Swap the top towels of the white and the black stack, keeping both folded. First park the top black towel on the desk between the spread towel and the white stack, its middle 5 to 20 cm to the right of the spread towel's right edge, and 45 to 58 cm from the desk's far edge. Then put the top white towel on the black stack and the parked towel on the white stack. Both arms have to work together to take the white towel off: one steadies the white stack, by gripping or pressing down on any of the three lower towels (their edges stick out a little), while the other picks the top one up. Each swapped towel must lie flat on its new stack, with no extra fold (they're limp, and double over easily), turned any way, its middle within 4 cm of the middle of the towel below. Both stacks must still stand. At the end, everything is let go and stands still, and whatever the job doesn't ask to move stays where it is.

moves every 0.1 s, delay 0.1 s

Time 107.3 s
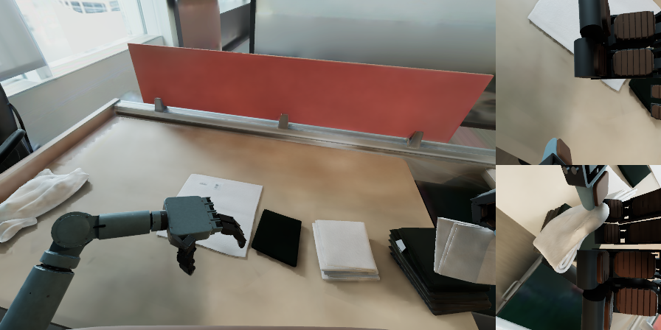C541 R626606318500599489500489401004e659576207 L472637321481596482568527568124e396625263 E500539

hold
R500510504500501500500
R500521508
R500521514
R501519519
R504517523
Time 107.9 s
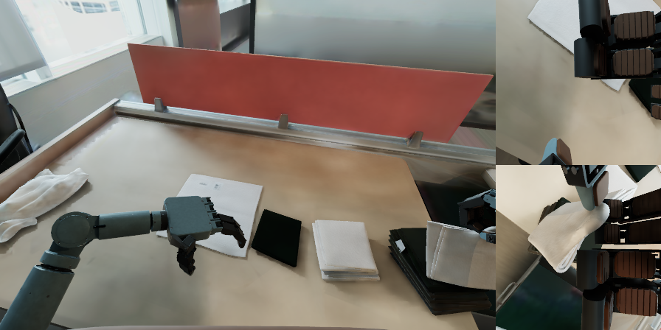C541 R626615323500599489500489401004e658581212 L472637321481596482568527568124e396625263 E500539

R505515526
R505516526
R505517526
R504519523
R504522521
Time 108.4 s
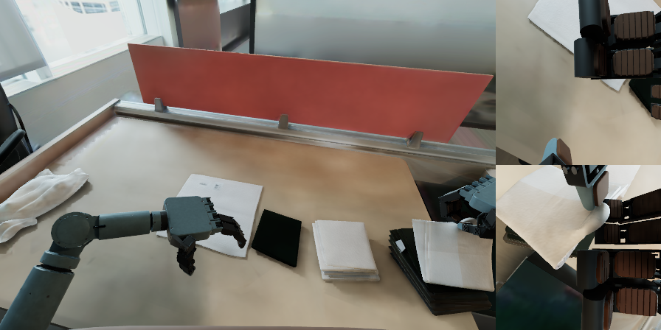C541 R629625337500599489499489401004e656590225 L472637321481596481568527568124e396625263 E500539

R503524519
R502525517
R502525513
R501524511
R501522507e487518509
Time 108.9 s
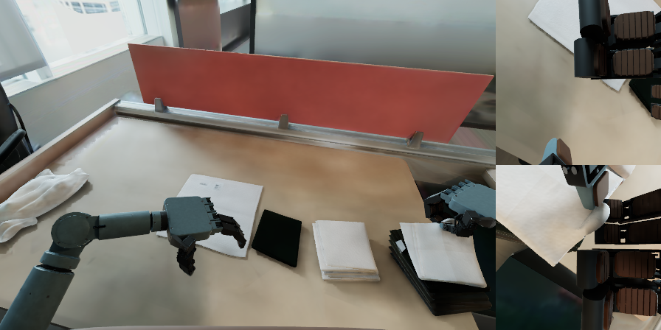C541 R631639345501599489499489401004e652599233 L472637321481596481568527568124e396625263 E500539

R500519504e488516506
R500510503
R499502501
R500498502500500500527
R500495504500500500527
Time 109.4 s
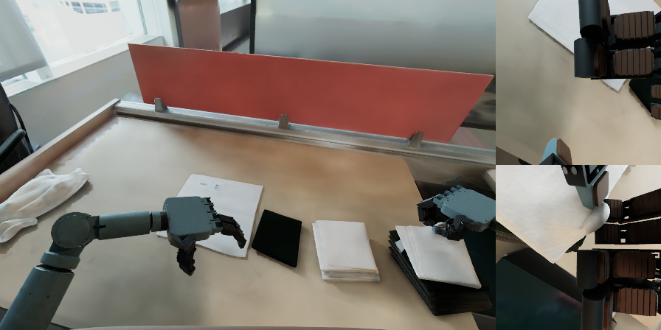C541 R630643346500599489499489401017e648604236 L472637321481596481568527568124e396625263 E500539

R500492505500500500529
R501490505500500500520
R501494502501500500508
hold
hold
